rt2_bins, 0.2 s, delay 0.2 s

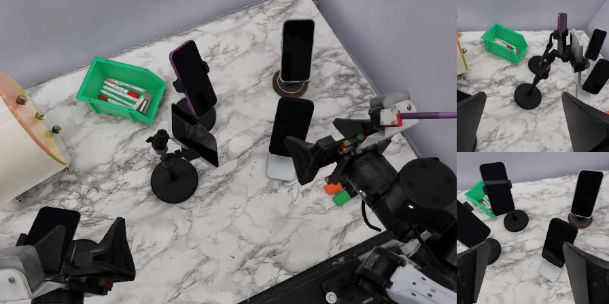R 264 -240 327, 98 5 -19, 2 -98 -18, 90. L 264 129 340, 92 -37 -13, -32 -91 26, 90. Camera 121 -16 853, 30 -15 -94, -41 -91 1

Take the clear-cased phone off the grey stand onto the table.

0 145 116 123 125 136 118 0 128 128 128 128 128 128 0
